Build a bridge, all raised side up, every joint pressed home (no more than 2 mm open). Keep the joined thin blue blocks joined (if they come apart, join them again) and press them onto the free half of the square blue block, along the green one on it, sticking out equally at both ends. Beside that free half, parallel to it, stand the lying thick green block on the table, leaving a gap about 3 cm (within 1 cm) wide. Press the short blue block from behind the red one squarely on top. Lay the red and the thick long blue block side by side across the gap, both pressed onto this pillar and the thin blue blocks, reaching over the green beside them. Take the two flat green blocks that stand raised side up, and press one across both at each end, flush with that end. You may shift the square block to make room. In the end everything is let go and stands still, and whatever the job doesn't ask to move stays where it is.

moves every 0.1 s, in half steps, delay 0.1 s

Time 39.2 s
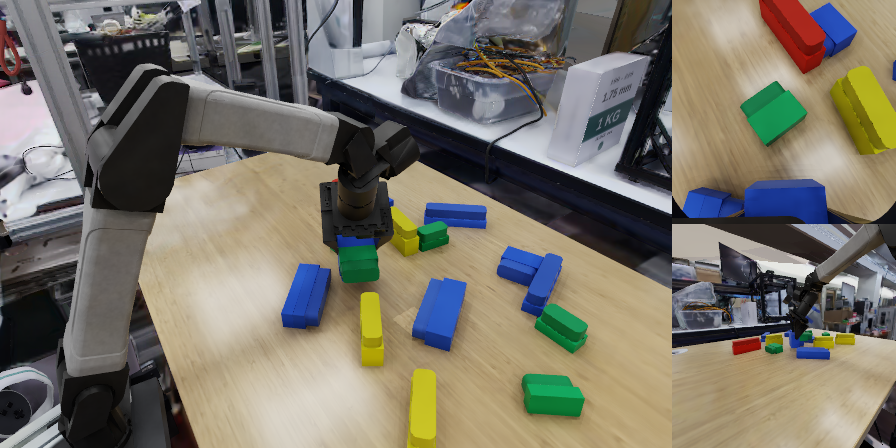C533 R504610400497582558600500506059

R485456475469488475490
R476464469463484472490
R471464473462480468490
R471458479464476464490
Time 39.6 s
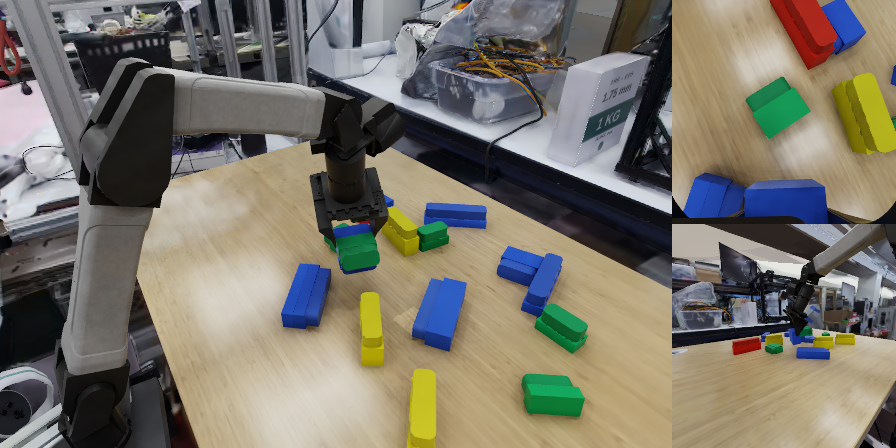C533 R502607399502589545599491514059

R467454490466474464490
R464456492468472465490
R456460496468470467490
R454464498468470467490
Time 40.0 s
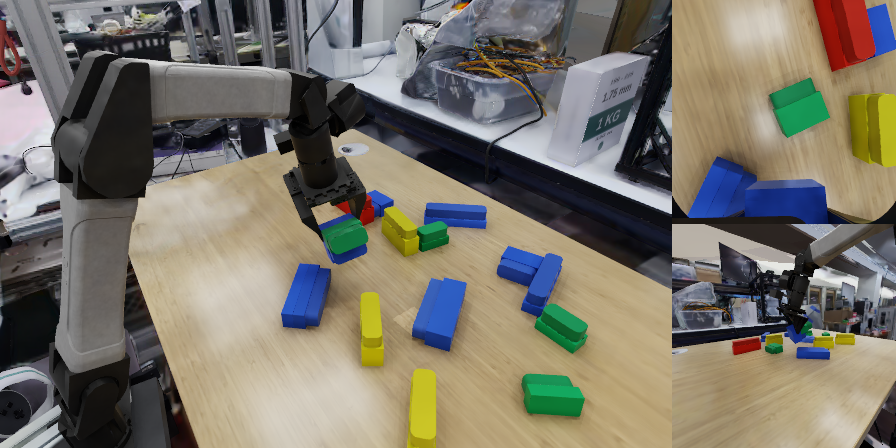C533 R495602402512595530591478535059

R450466500468468467490
R448470502470468469490
R446474503471466471490
R444476505471466471490
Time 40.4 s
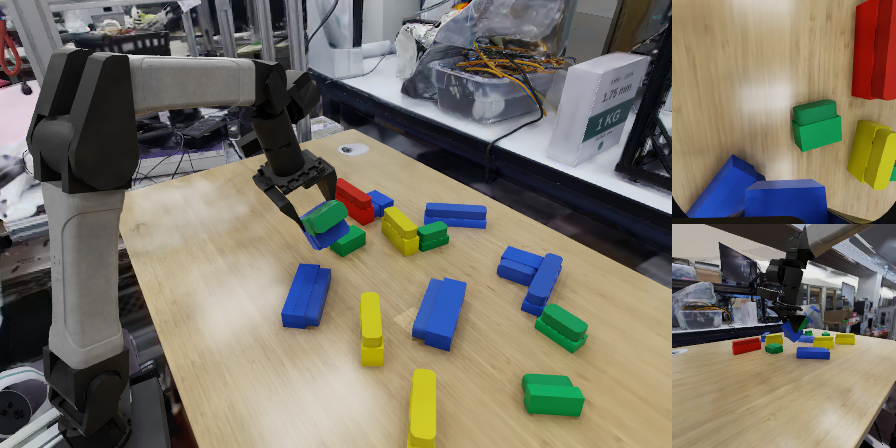C533 R487599406520596520580472553059

R442480507473464471490
R442484511473464471490
R440490511473464471490
R443494515473464471490
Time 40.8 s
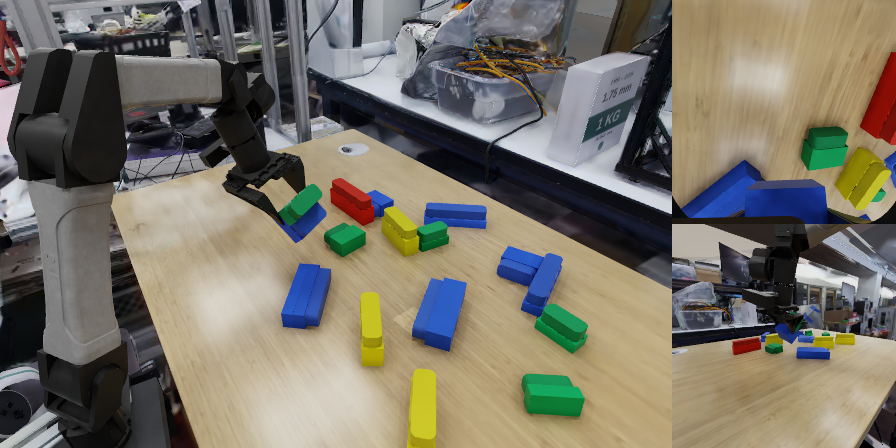C533 R476598412529595513563471572059

R441506515473464471490
R441516517471464473490
R441530517469466473490
R441538519469466473490
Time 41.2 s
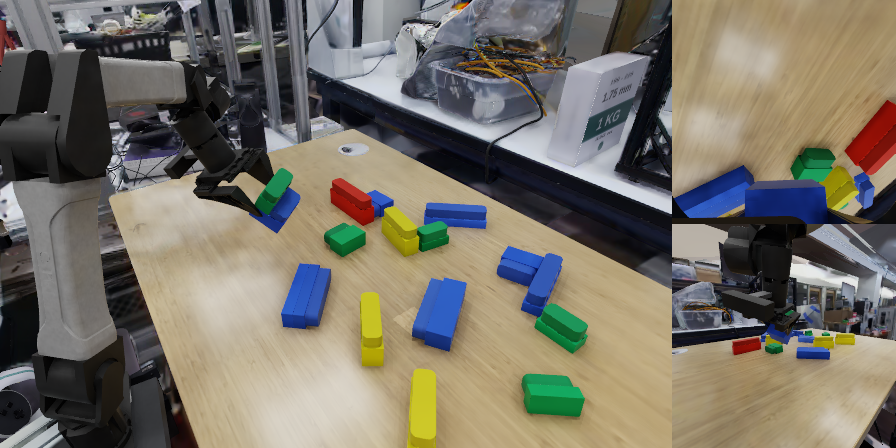C533 R464597418539592511541472587059

R462532506475476479490
R462532504477476479490
R460532508477476479490
R468530506481480481490
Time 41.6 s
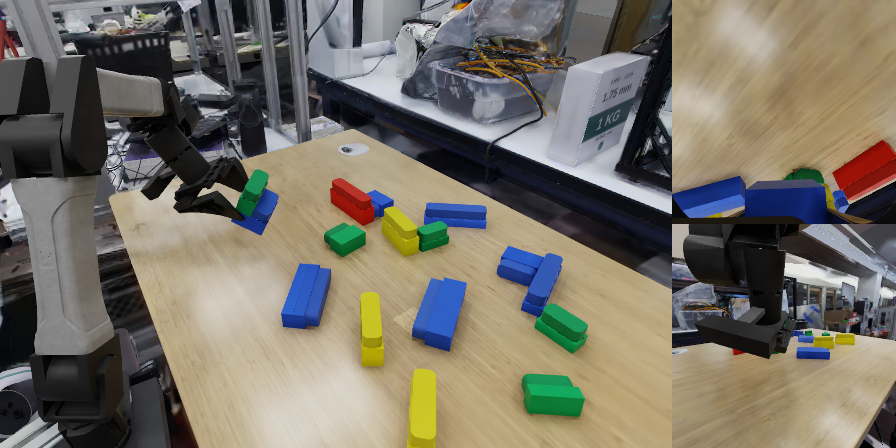C533 R454602422547588507522480595059

R456540508479476481490
R456538508481476481490
R460536508481478481490
R466538506483480483490
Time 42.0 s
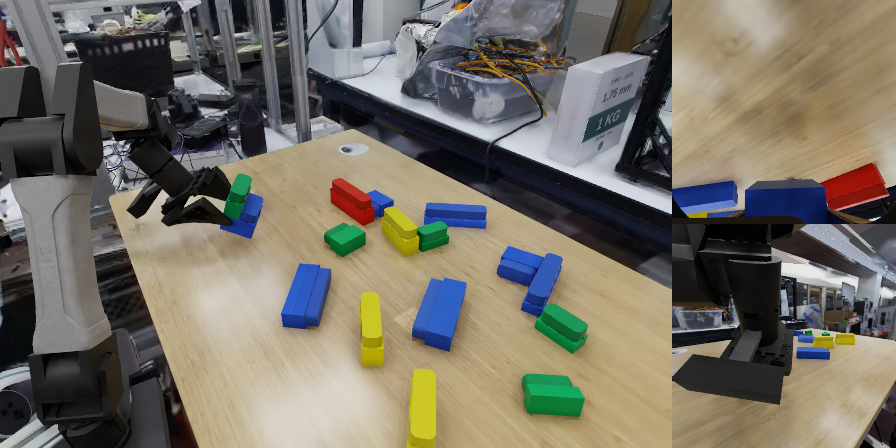C533 R446607424552585506509487599059

R476534501487484485490
R484526499489488486490
R490522498491492488490
R492520498492492490490
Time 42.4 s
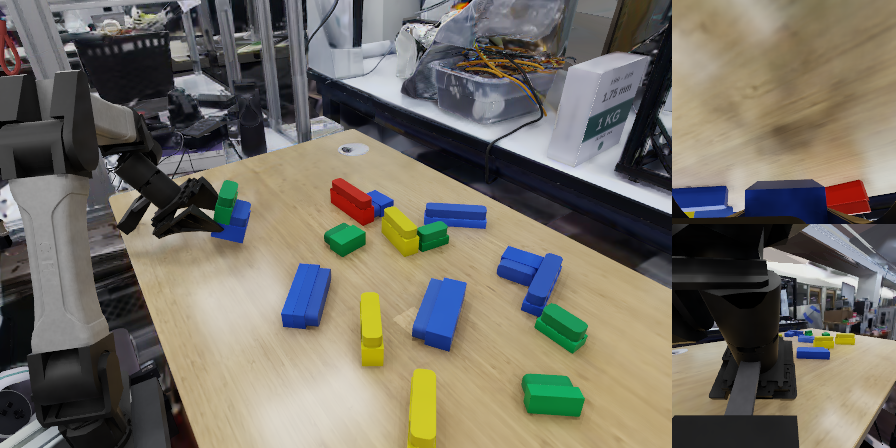C533 R440611426557582506500493600059

R494518498494494490490
R494516498496494492490
R492516498496494492490
R492518498494494492490
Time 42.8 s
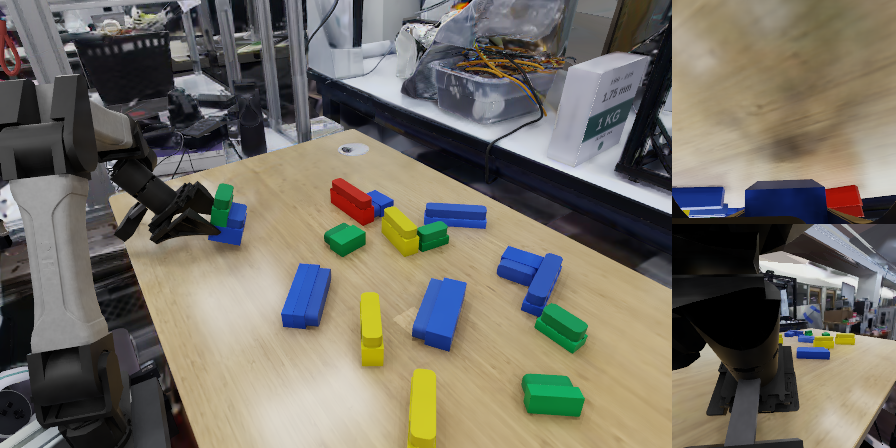C533 R438613426559581506496496600059

R496516496494496494490
R502512494496498494490
R506506494
R506504494
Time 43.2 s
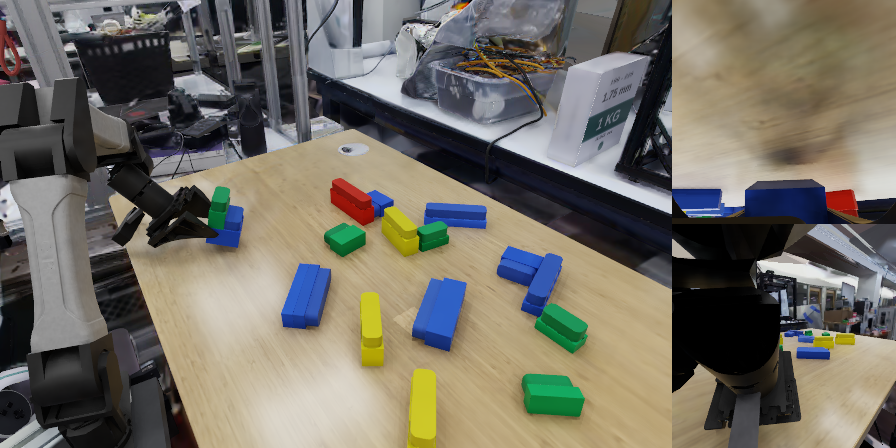C533 R436615427560580506494498600059

R506504494
R506504494
R504506494
R504504494
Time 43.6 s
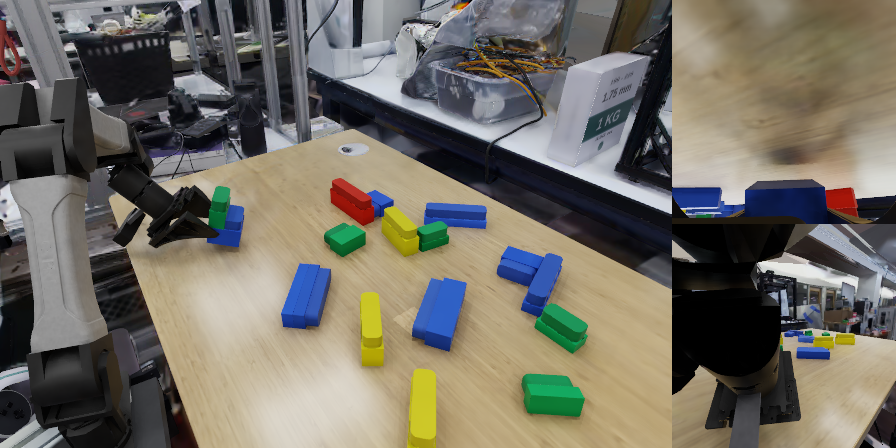C533 R437615427561579506494498600059

hold
hold
hold
hold
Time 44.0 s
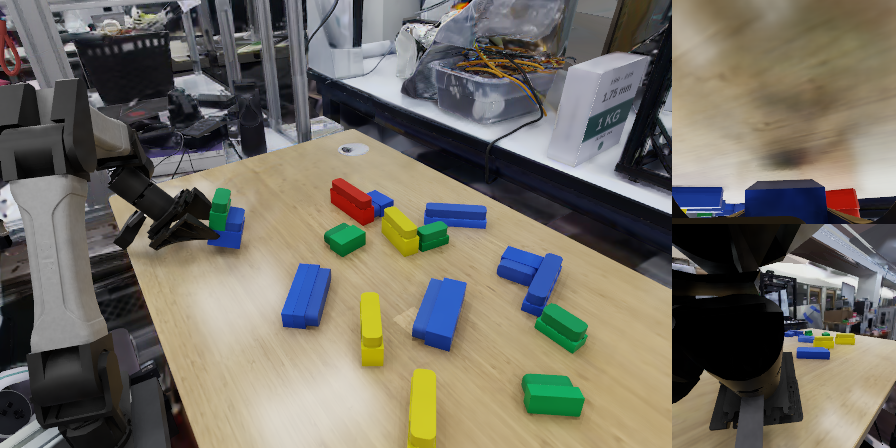C533 R437616426561579505493499600059

R500504500
R498510502502502498490
R498514502
R498518502
R498522500
R498520498
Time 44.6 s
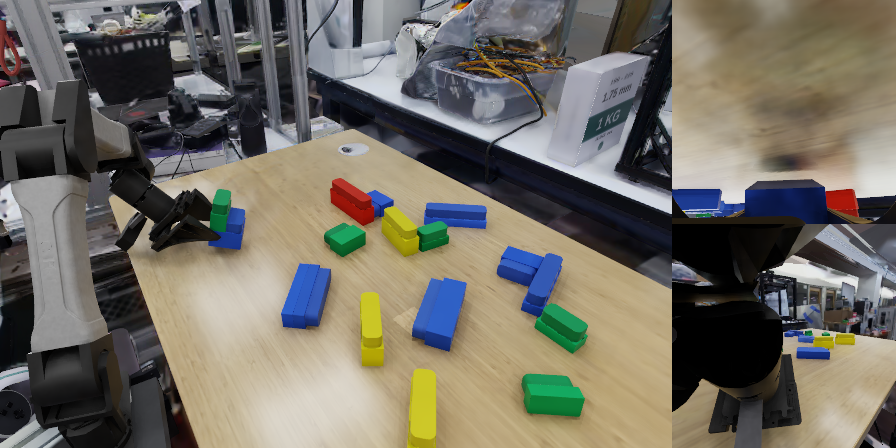C533 R437617426562578506493498600059

R496518498
R498514500
R496510500
R498506500
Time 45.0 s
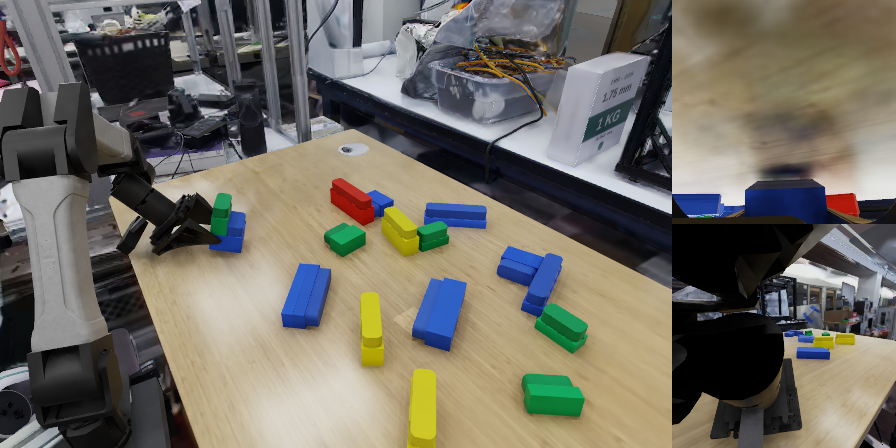C533 R437619426562578506493498600059

R498506498
R498506498
R498506498
R498506498
R498504498
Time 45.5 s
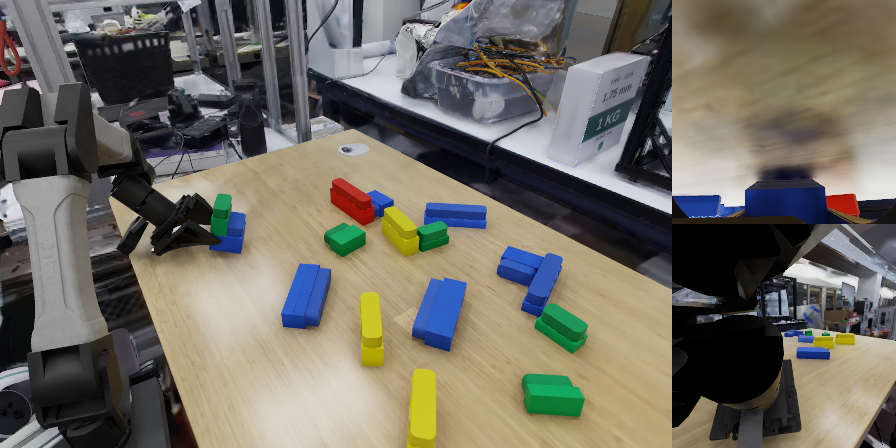C533 R437619426562578506493498600059

R500504498500502500516
R500502498500502502516
R500502498500500502515
R498502500
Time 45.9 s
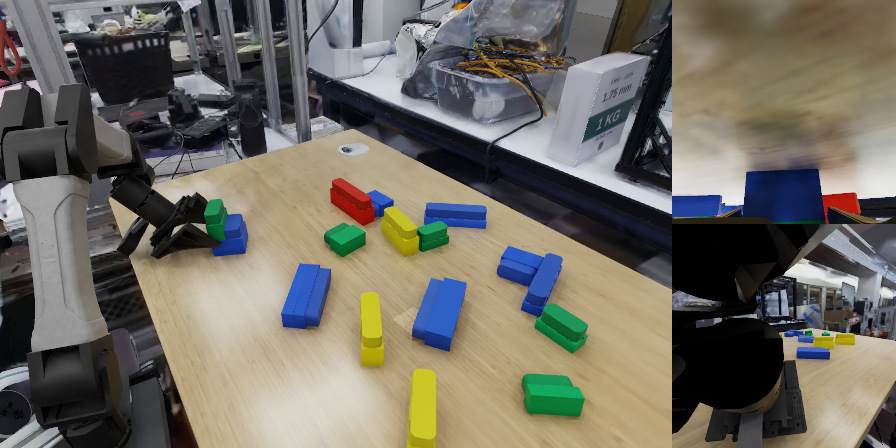C533 R437619426563578506494497600075

hold
hold
hold
hold
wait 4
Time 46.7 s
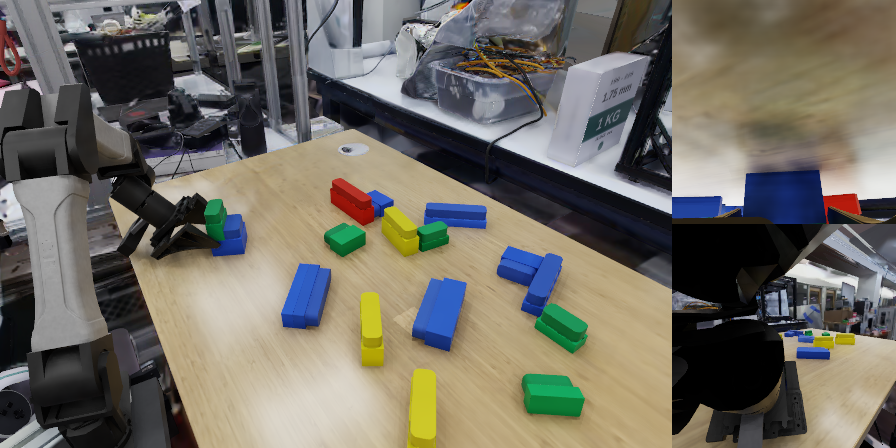C533 R437620426563578506494497600074

R496492502
R492484502
R486476503
R480468503
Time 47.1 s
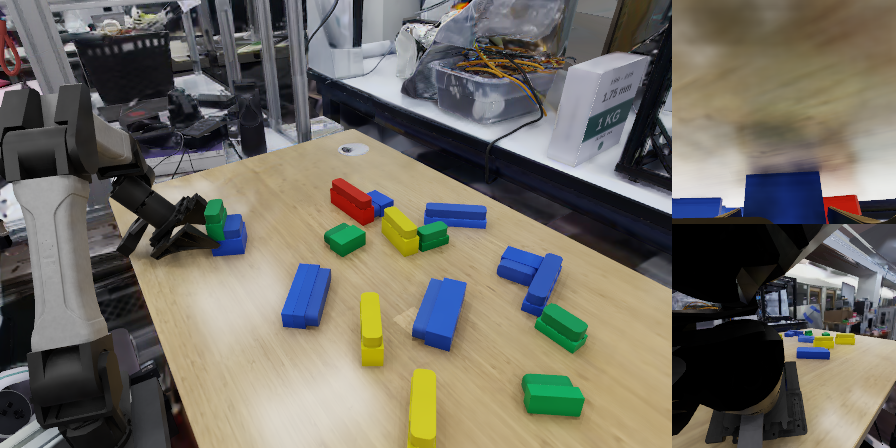C533 R436619426562578505494498600074

R476462503
R474458501
R466446500
R458436498
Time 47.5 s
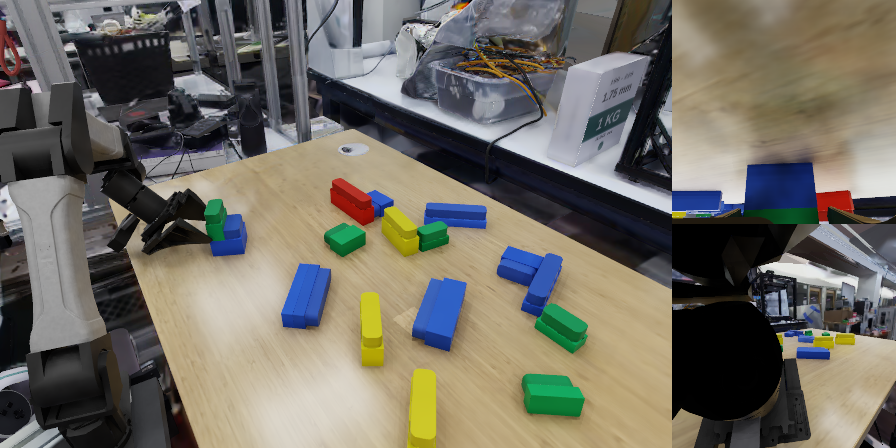C533 R433616427562578506492498600074

R444414493
R435400485502506502500
R476408469503520512500
R522424455501532520500
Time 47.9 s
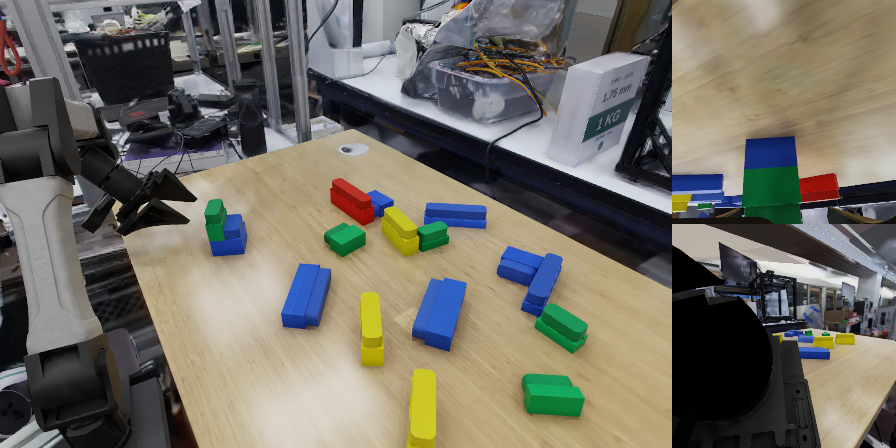C533 R422604428560579510492494599074

R567454441499542524500
R591462440505546528500
R570464457509536522500
R560472455511532523500
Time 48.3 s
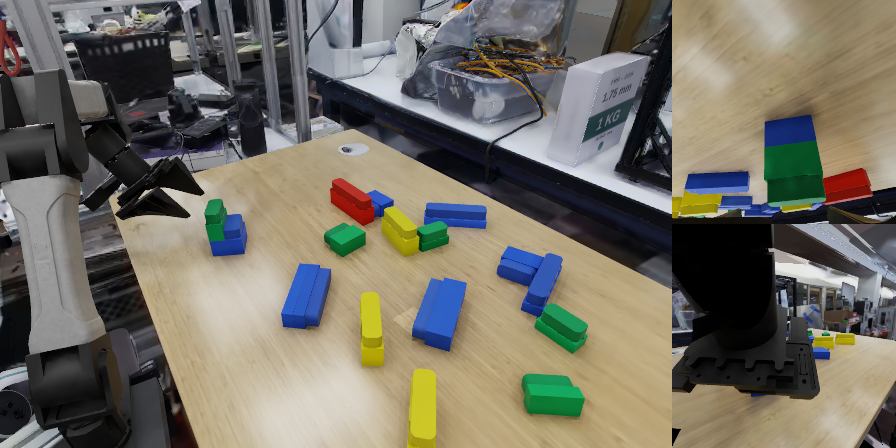C533 R433598421551586498514494599074

R556482453511532525500
R544488458509528522500
R554484455511532523500
R558484453513536525500
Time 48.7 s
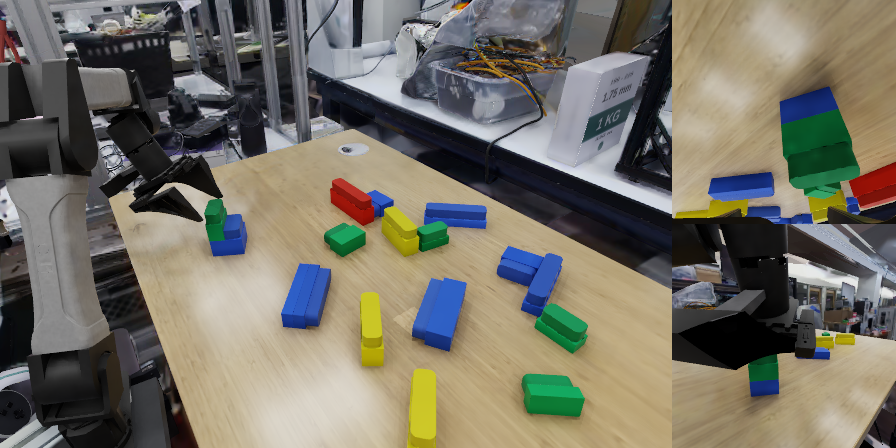C533 R439598416542590493527495596074

R542486460511528519500
R546486456515532521500
R546488454519534523500
R549490446521538527500
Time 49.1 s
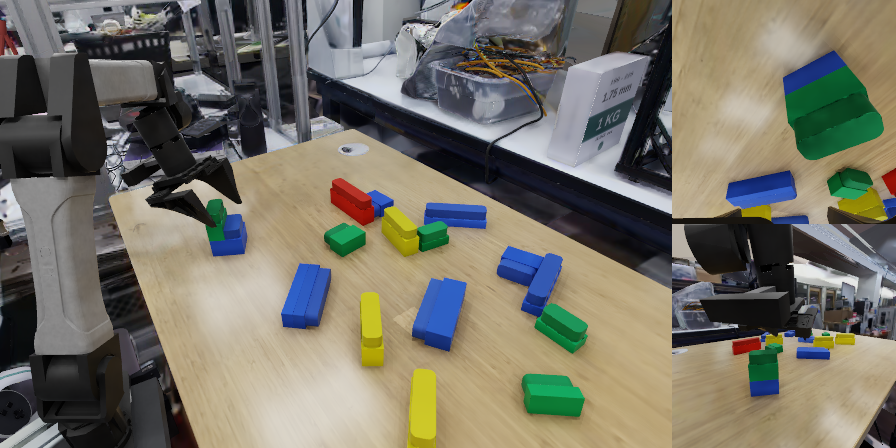C533 R448598409531595490542495590074

R557488445525544527500
R554490447527544527500
R544494450527542527500
R538496452527540527500
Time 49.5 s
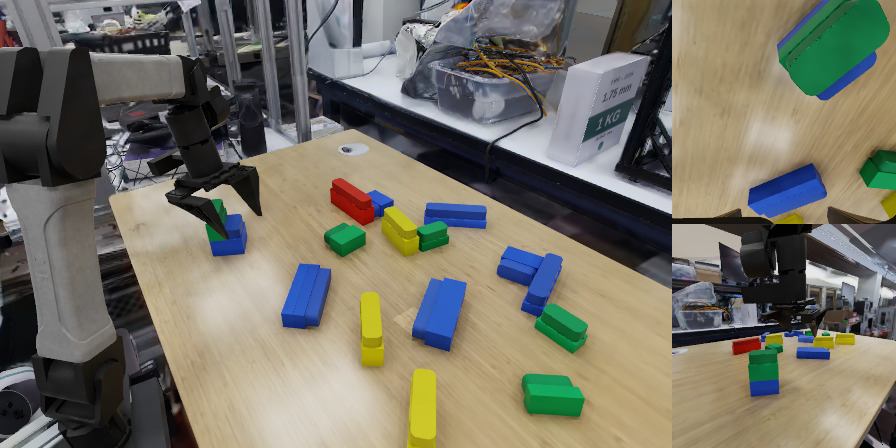C533 R457598399516599494562495578074

R536498454529540527500
R536498456531540525500
R534498456531542525500
R530498459533542522500
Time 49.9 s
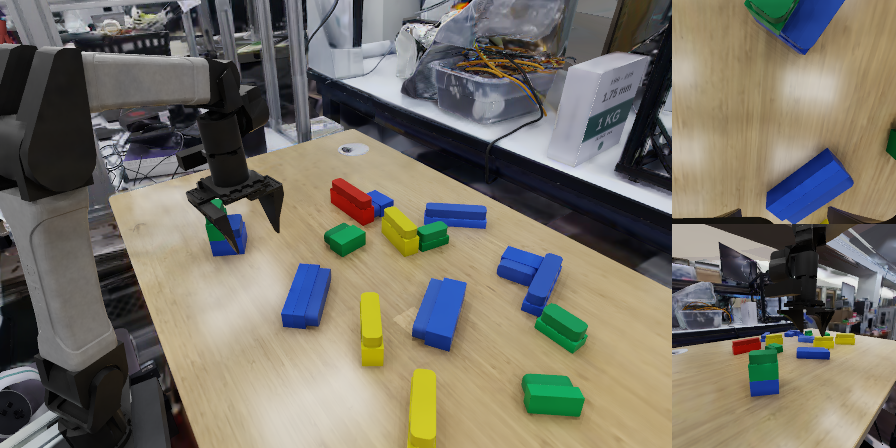C533 R464600390502600502579497562074

R528500461533540520500
R526502461533540520500
R528500465535540518500
R528502467535540518500
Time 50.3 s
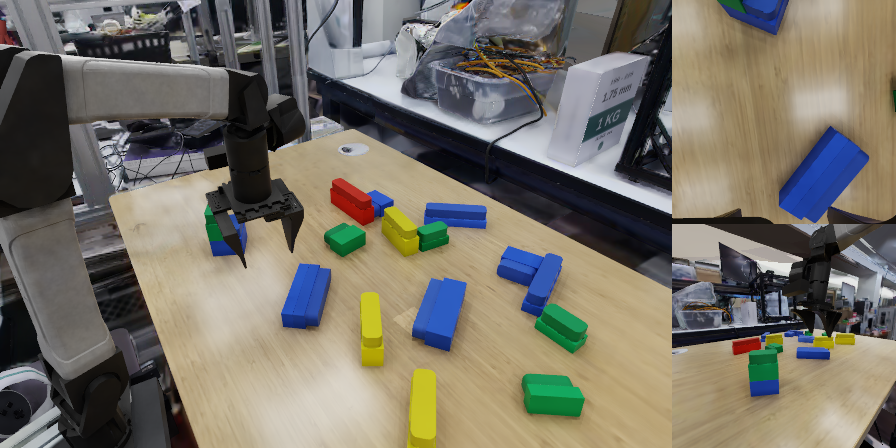C533 R469602382492598516591500542074

R526502467537540516500
R526502467537540516500
R526502467537540514500
R527502469539540512500
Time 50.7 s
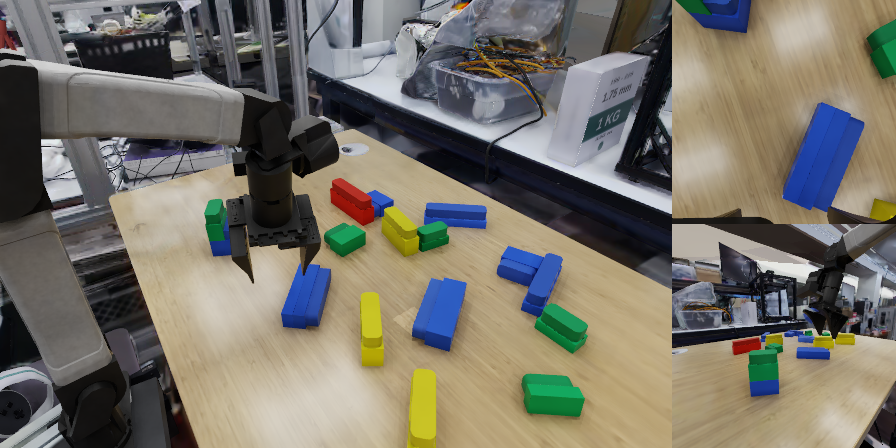C533 R475605373487593535598507518074

R525504469539540512500
R525504471539538512500
R525504475537536510500
R521500485528526505500
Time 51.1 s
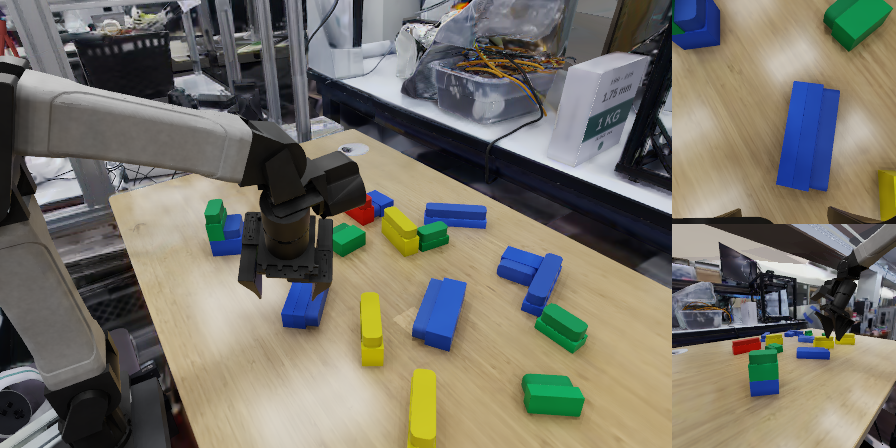C533 R478608366489585552599514498074

R514502499522520501500
R512504509518514499500
R510506510516514499500
R512506505514514499500
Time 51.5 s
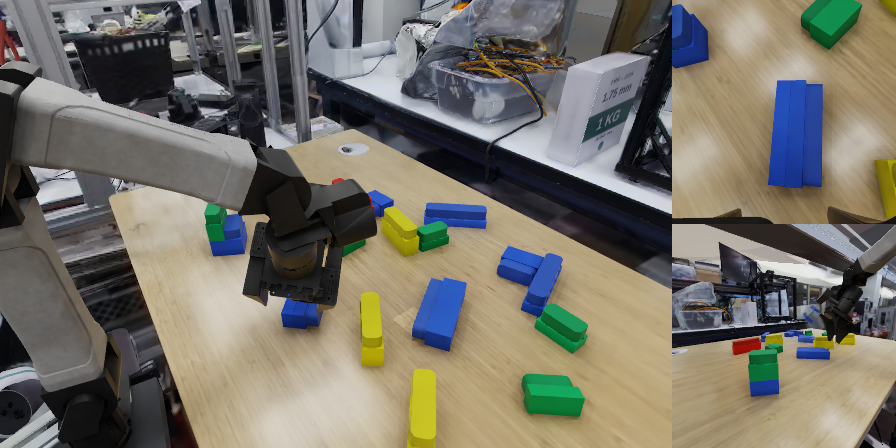C533 R479611366491580559598517492074

R514506503512514499500
R512508501510512500500
R512508503508512500500
R510510502508512500500
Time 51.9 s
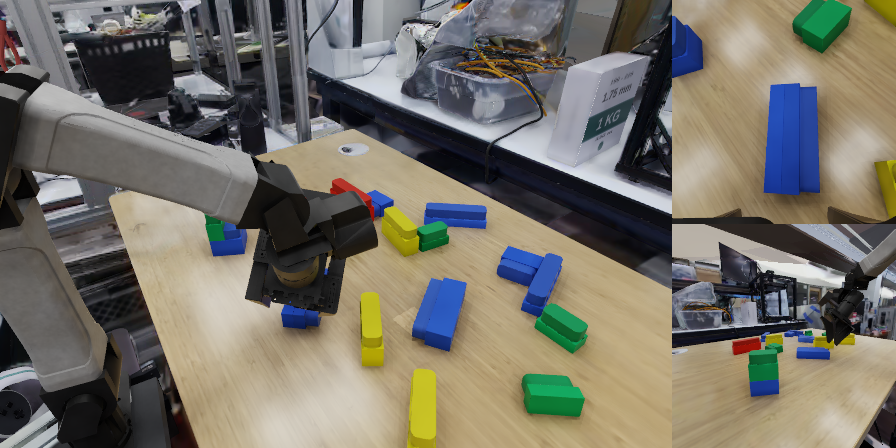C533 R480613366493577563598518488074

R510504500506510500500
R508500498504508500500
R508496498502506500500
R506496498
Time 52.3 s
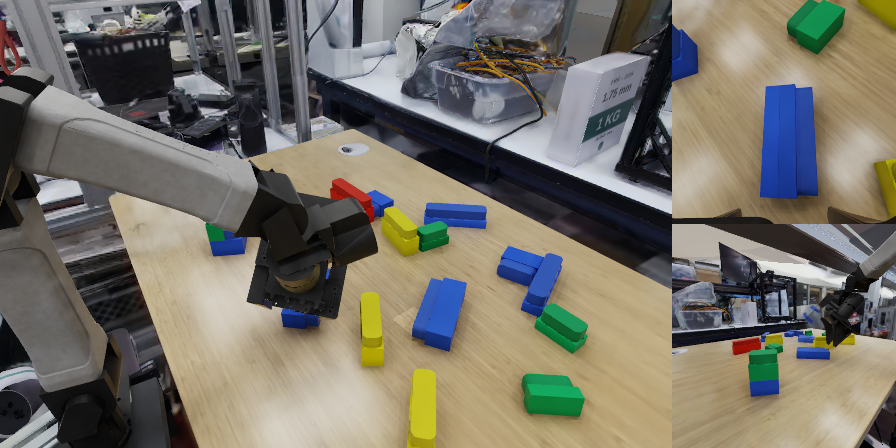C533 R480614367494576565597519487074

R504496496
R504496496
R504498496
R504498498
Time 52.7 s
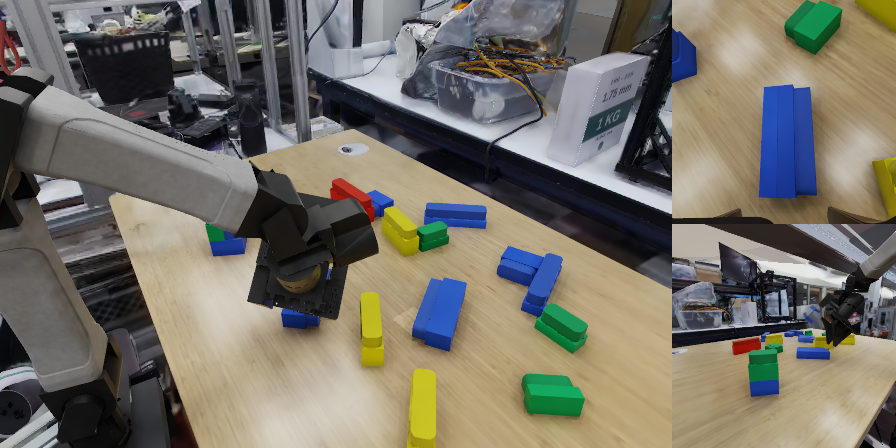C533 R480614366495576565597519485074

hold
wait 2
R500502504
R500506508
R501512512
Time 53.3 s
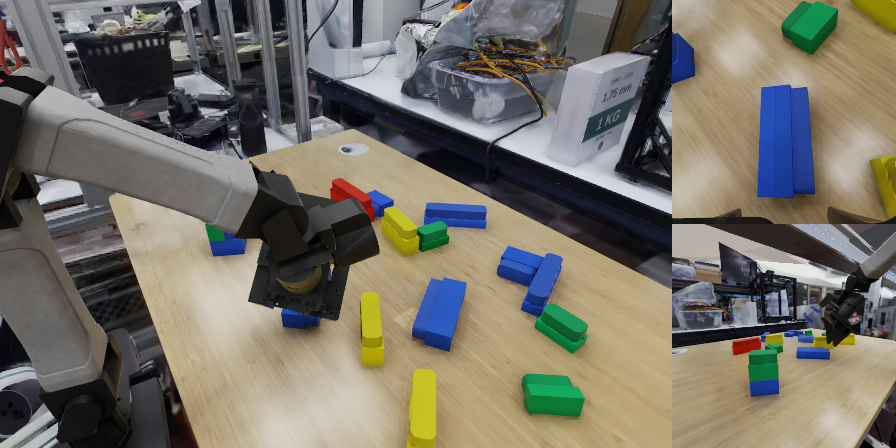C533 R481614366496576565597519484074

R497516514
R497520514
R495520516
R495522516
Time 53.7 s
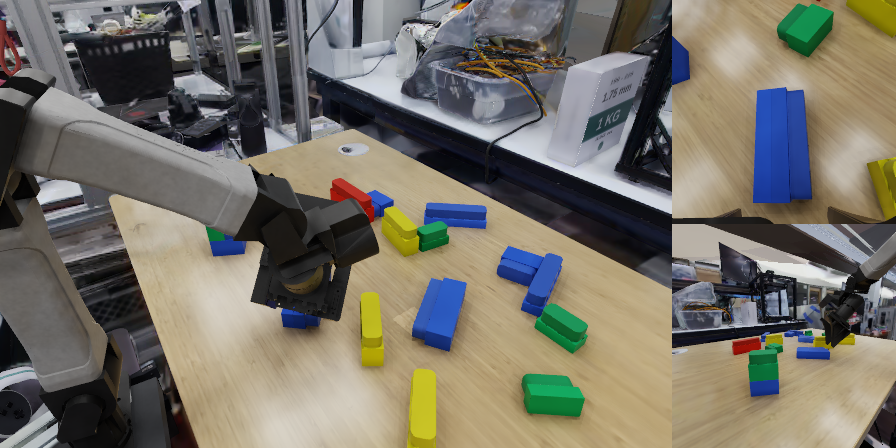C533 R482615368498575566597518483074

R495524516
R493526516
R493526516
R495526514
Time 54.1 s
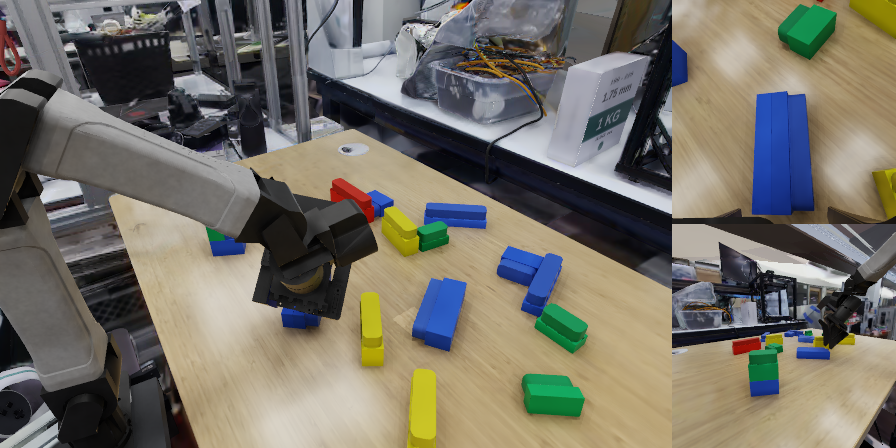C533 R481617370497574567597518484074

R496522510
R496522510
R494524510
R492526510
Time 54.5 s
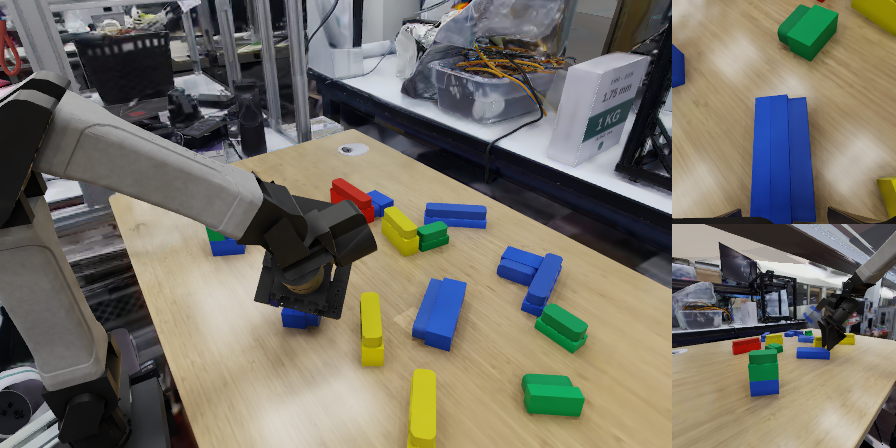C533 R482618372497574567597518483074

R492526510
R494524508
R496520506
R496518502
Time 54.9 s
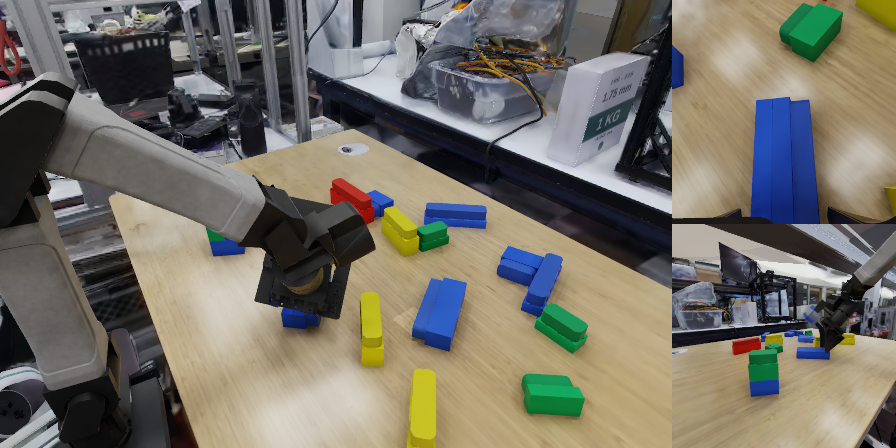C533 R481620373497574567597519484074

R496516500
R494516498
R494516498
R494514496
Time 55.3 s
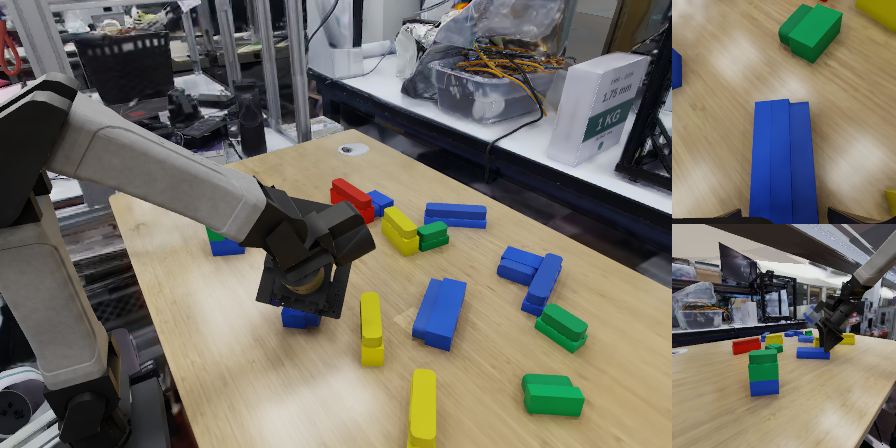C533 R481621374497574567597519484074

R498510496
R500504496
hold
hold
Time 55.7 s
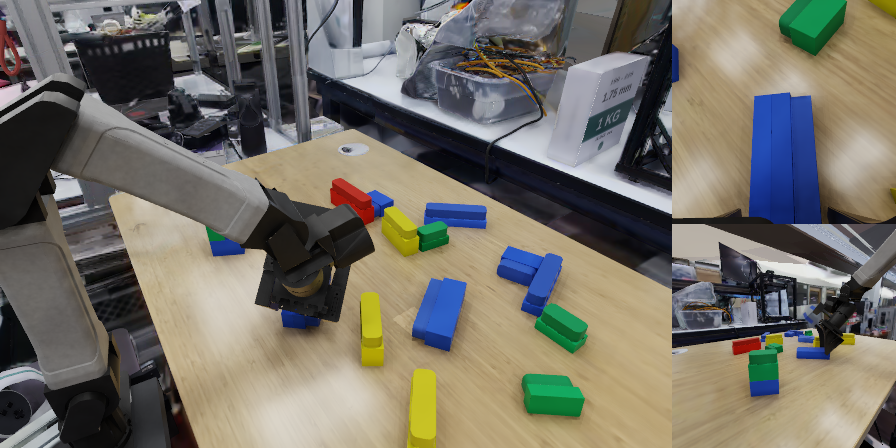C533 R481622373496576565597519484074

R500500500502500500460
R498500500502500500460
R498500502502500500460
R500500502502500500460
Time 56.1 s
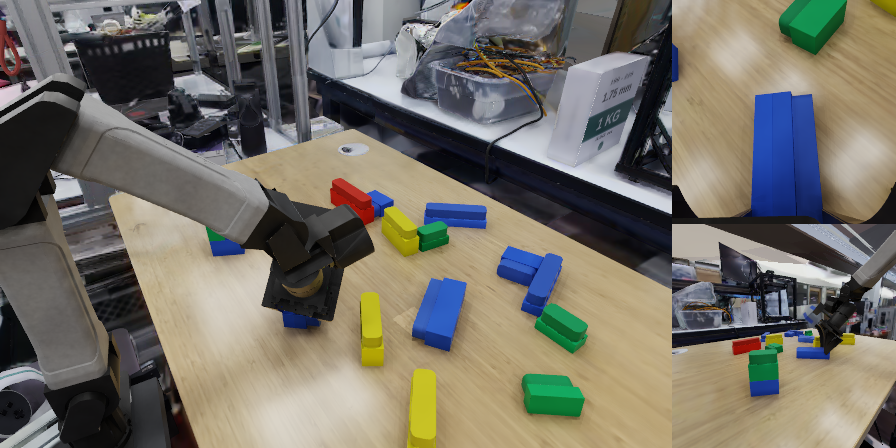C533 R481622373496576565597519484053

R500500500502500500460
R500500500502500500460
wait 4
R504482508499494486490
R509464518497490472490
R513450525494486458490
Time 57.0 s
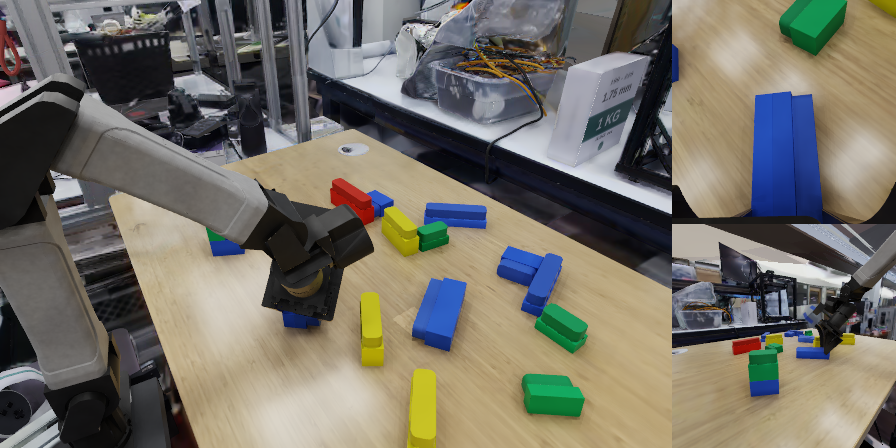C533 R480622374497576565597518484053

R522440531494482448490
R530438533495484442490
R532442531493484440490
R530446533493486440490
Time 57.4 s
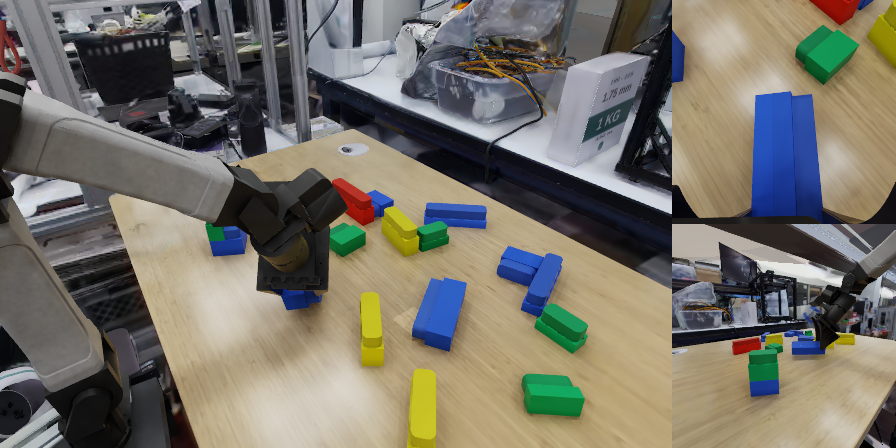C533 R481616379507577563600496494053

R530444535493486440490
R530440539495488440490
R530434543497488438490
R526430547499490438490
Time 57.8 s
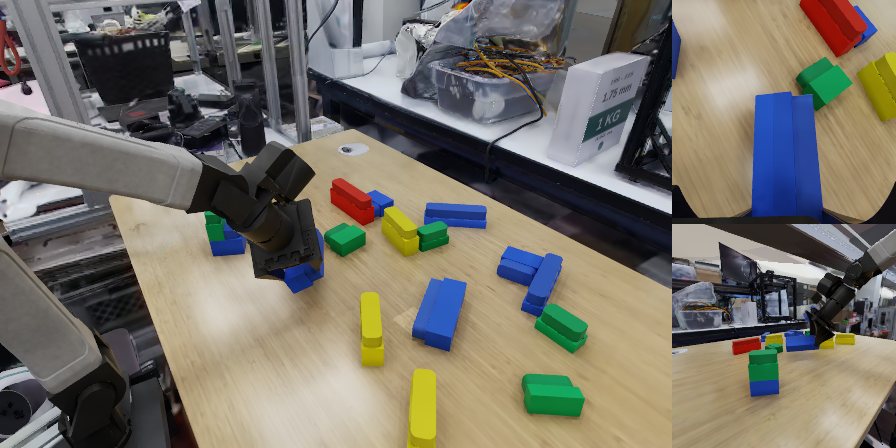C533 R481610386522575562594468506053

R522426549501490436490
R516422551505492436490
R515418553507494436490
R509414556509496435490
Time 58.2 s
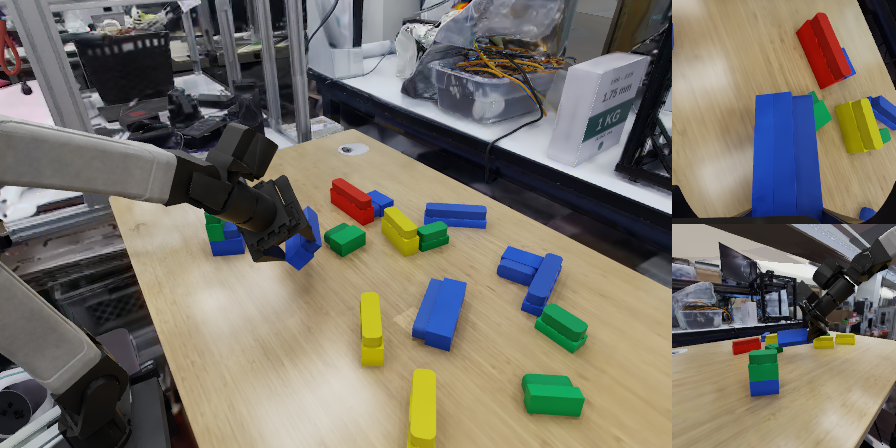C533 R481604393534569564583447513053

R503408560511498435490
R491406559515500435490
R483402559519502437490
R474404551523506439490
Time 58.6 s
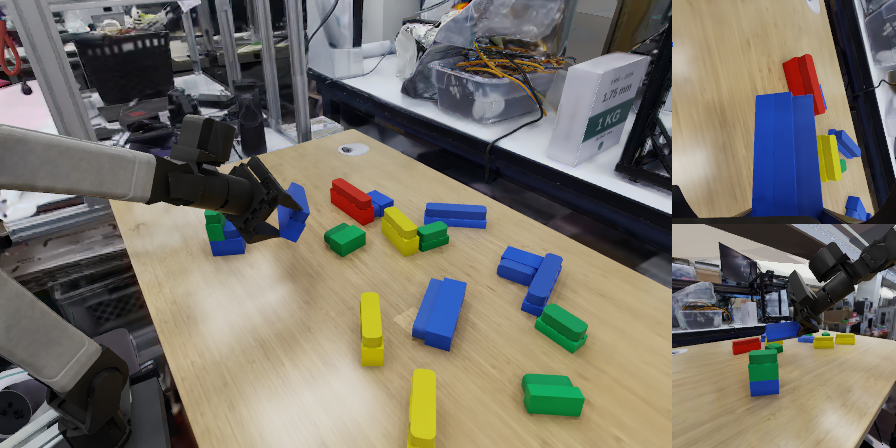C533 R476597404546556568565426517053

R468404548525508443490
R478416535524512453490
R469428528522514459490
R459442524522516463490
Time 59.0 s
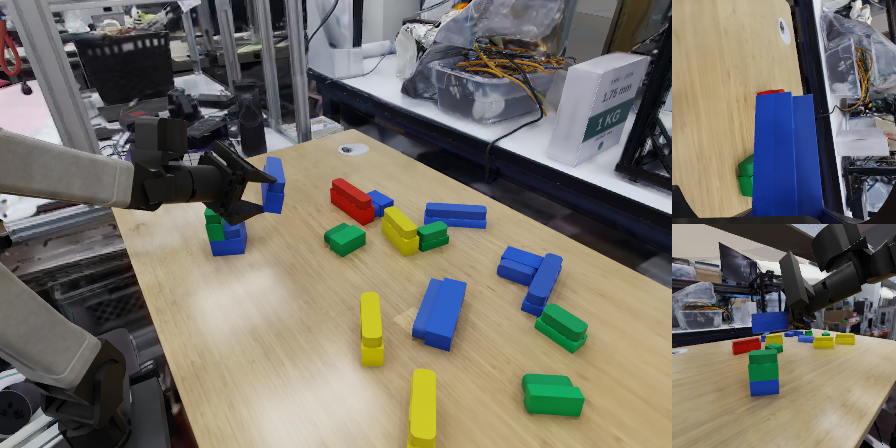C533 R468588412556537574544411512053

R443454523520514463490
R437470515518514467490
R438480505519516471490
R438486499519518473490
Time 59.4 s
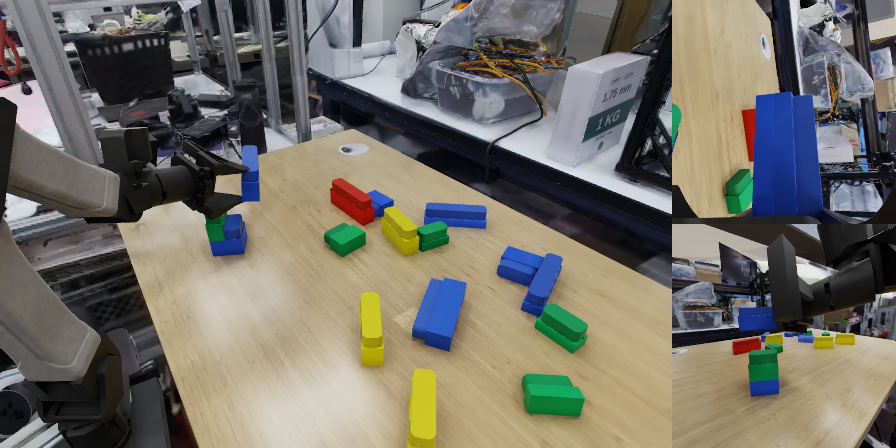C533 R456587417561523576529404506053

R450508494517518479490
R466524494515516485490
R479532489514516489490
R492514492514514493490
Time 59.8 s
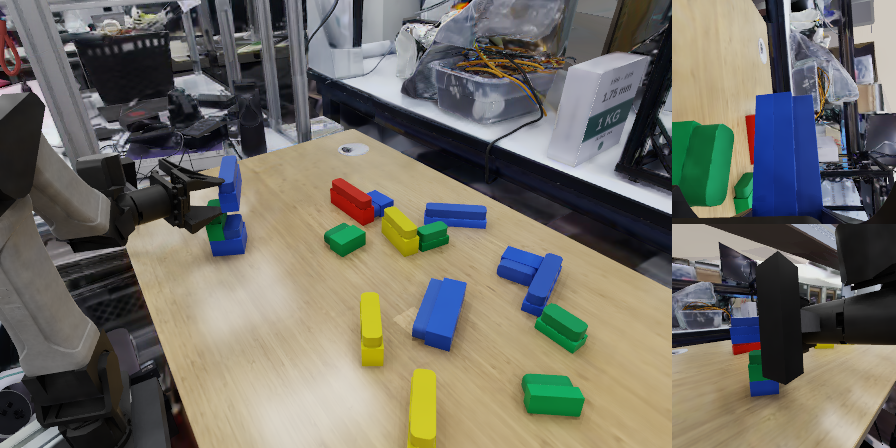C533 R446595417566515573518402504053

R496506496514510495490
R500502500514508497490
R500510500512506499490
R500516500508504500490
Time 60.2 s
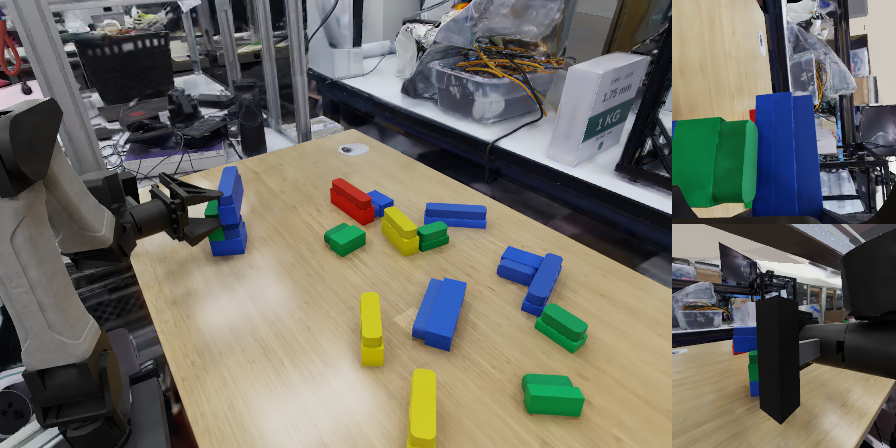C533 R446599417569511572516401500053

R498512500506502500490
R498506502508502500490
R498504504508502500490
R498504504506502500490
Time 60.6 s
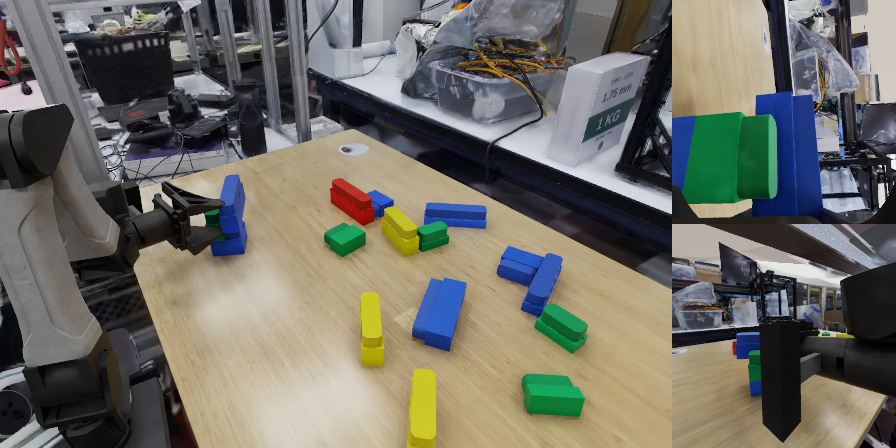C533 R446603416569511571516401499053

R496506504
R496504504
R498500504
R498496502
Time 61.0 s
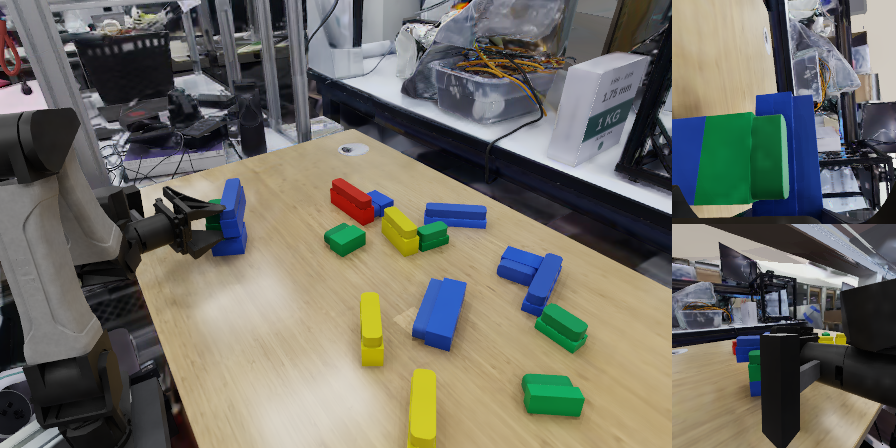C533 R446605416569511571516401499053

R498492502
R498492504
R498492504
R498492504
